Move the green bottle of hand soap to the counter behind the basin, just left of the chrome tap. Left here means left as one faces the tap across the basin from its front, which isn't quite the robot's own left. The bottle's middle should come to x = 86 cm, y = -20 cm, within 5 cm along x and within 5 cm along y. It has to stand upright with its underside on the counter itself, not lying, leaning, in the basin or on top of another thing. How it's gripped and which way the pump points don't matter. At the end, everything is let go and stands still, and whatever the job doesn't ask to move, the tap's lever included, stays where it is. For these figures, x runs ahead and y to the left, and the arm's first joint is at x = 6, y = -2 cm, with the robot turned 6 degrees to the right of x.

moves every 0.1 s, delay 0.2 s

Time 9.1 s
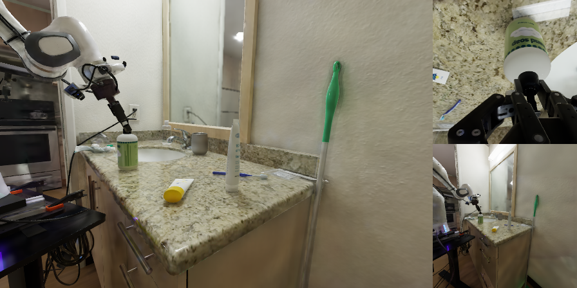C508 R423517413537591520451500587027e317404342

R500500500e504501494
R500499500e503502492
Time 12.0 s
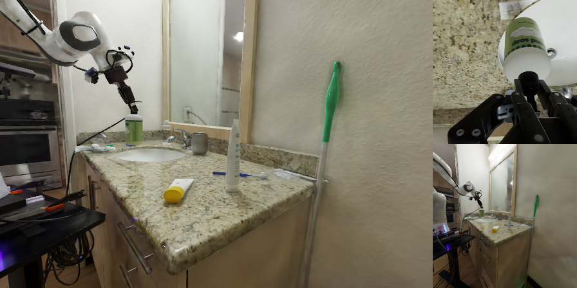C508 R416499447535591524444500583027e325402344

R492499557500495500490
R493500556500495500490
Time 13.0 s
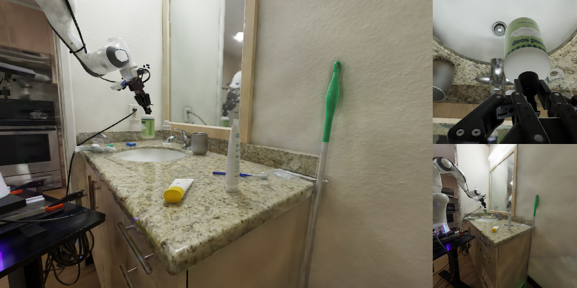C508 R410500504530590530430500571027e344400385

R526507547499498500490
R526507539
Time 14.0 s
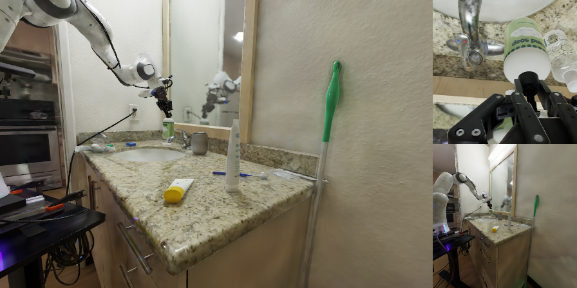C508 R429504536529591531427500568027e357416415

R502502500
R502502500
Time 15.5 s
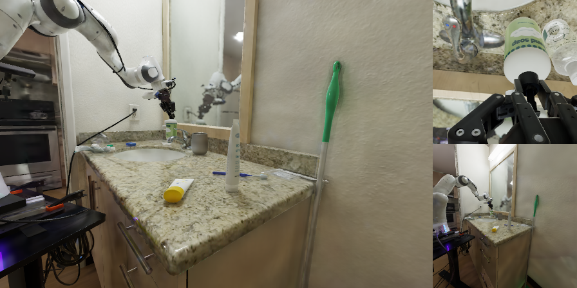C508 R432506543529591531427501568027e360422420

R503517510
R501515504
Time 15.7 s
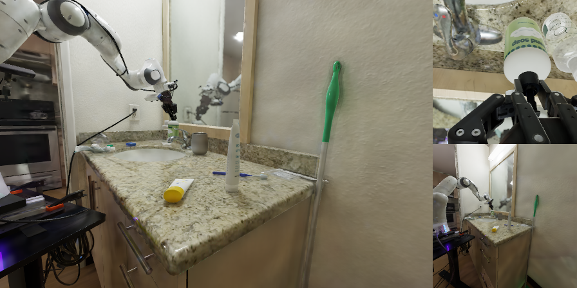C508 R434509547529591531427501568027e361426424

R501513503
R500510501
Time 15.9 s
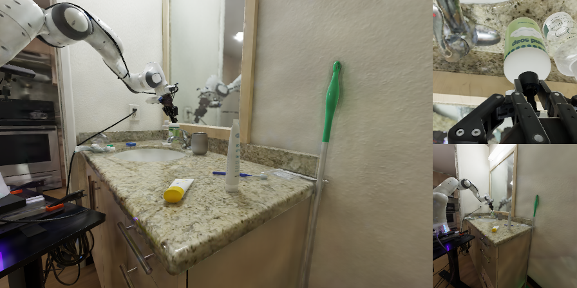C508 R434513548529591530427501568027e362428426

R500509500
R499506500
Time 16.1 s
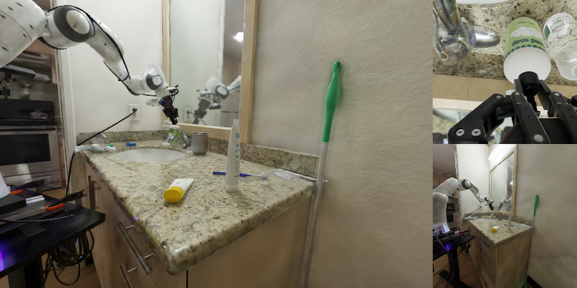C508 R435515549529591530427501568027e363430426

R499505500
R499504499
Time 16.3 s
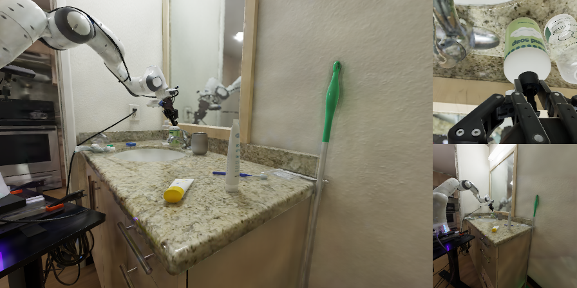C508 R435517549529591531427501568027e363430427

R499504499
R499504499
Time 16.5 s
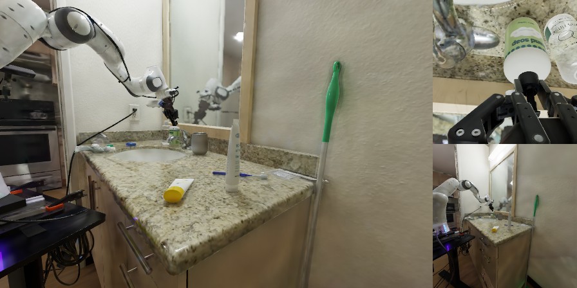C508 R435517549529591531427500568027e363430427

R499504499
R499504499
R499504499
R499504499
R499504499
R499504499
R499504499
R499504499
R499504499
R499504499
R499503499500499500527
R499502499500499500527
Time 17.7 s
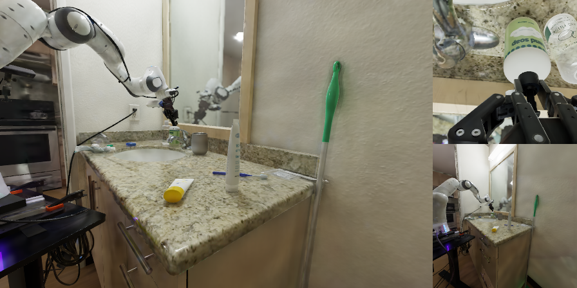C508 R435517549529591531427500568027e363430427

R499501498500500500527
R500498500500500500519
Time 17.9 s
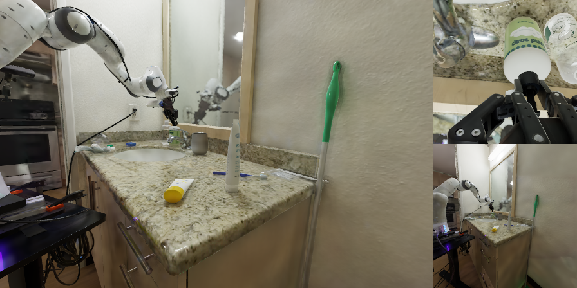C508 R434517549529591531426500568031e363430427

R500496500500500500510
R500497499
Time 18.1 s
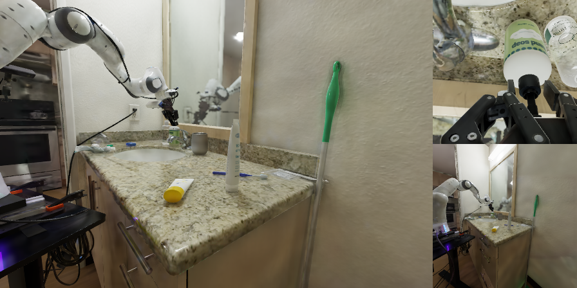C508 R434518549529590531426500568048e363430427

R498490496
R495482494
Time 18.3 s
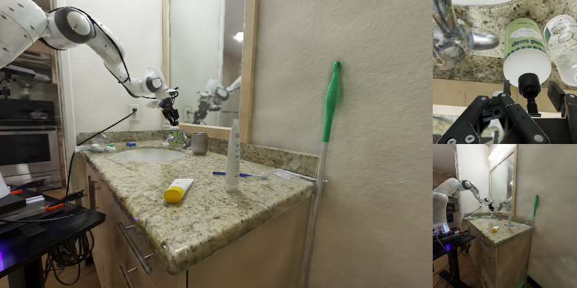C508 R434518549529590531426500568054e363430427

R491469489
R488463486
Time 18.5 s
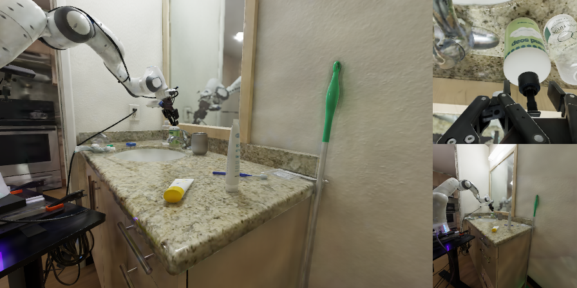C508 R434516548529590532426500568054e362429426

R486457483499500500535
R485454482499500500535
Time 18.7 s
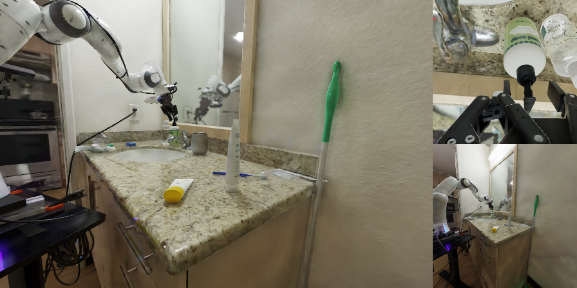C508 R432509547529590532426500568054e361425423

R485455484499500501532
R487458485500500501522
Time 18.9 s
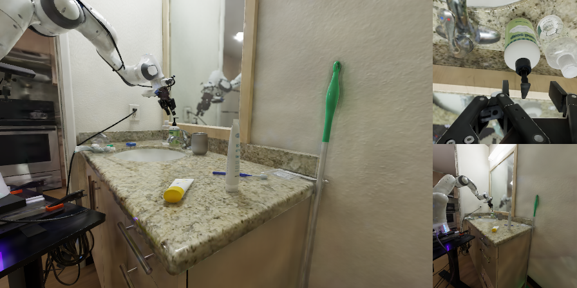C508 R430500543529590531426500568061e358420419

R491469489500500500513
R493477491
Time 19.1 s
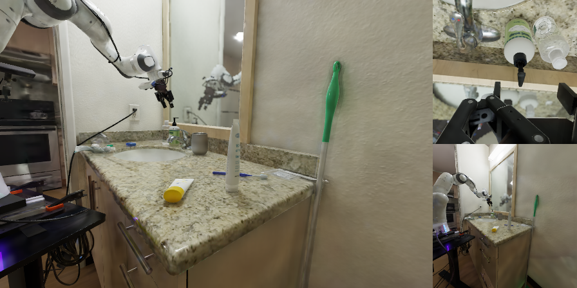C508 R427491540529591531426500568079e356416414

R496490496
R499496498
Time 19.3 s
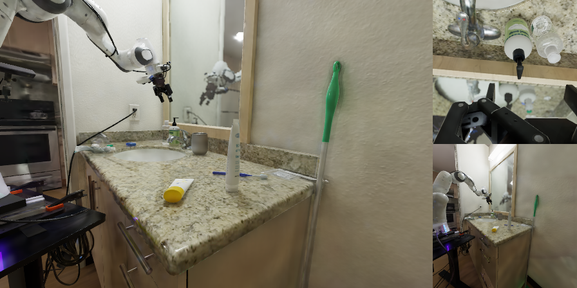C508 R425484539529590532426500568088e354413411

hold
hold
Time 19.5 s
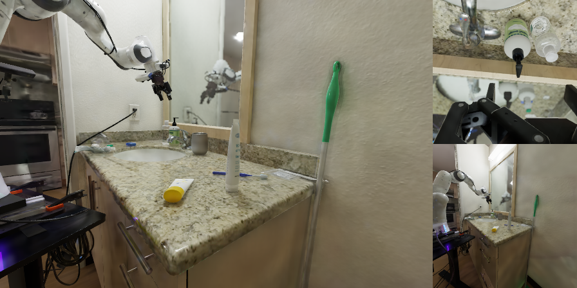C508 R424483538529590531426500568088e354412410

hold
hold
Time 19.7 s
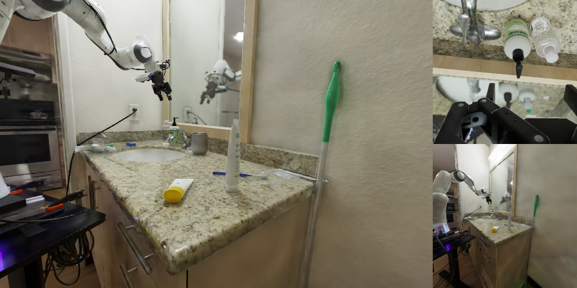C508 R424483538529590531426500568088e354412411

hold
hold
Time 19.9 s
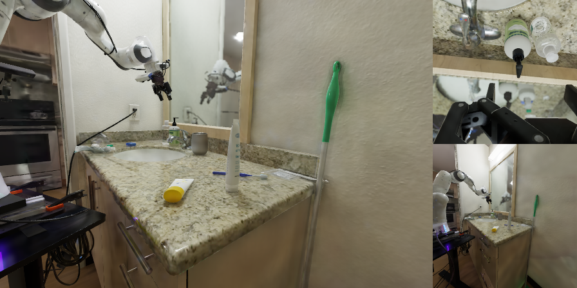C508 R424483538529590531426500568088e354412411

hold
hold
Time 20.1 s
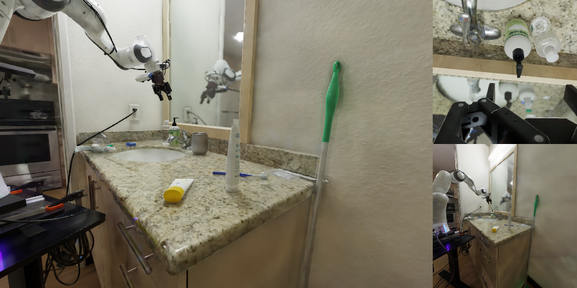C508 R425483538529590531426500568088e354412411

hold
hold
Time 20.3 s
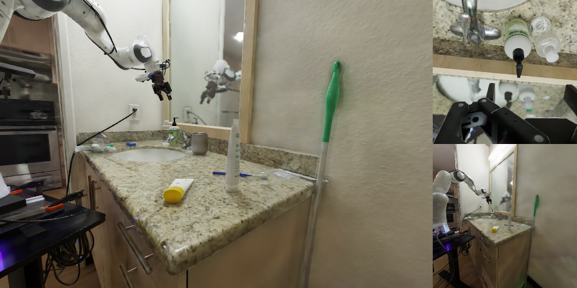C508 R424483538529590531426500568088e354412410

hold
hold
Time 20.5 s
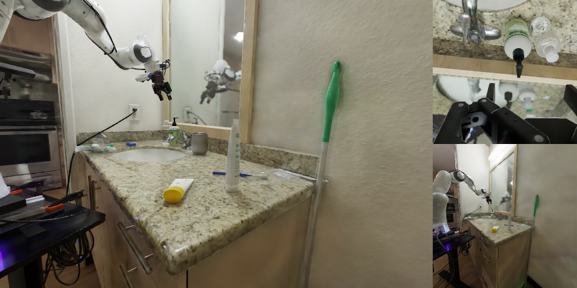C508 R424483538529591531426500568088e354412410

hold
hold
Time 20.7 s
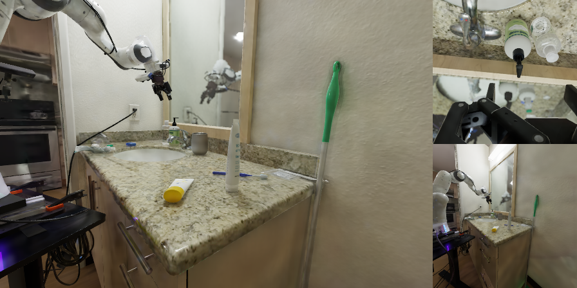C508 R424483538529591531426500568088e354412410

done
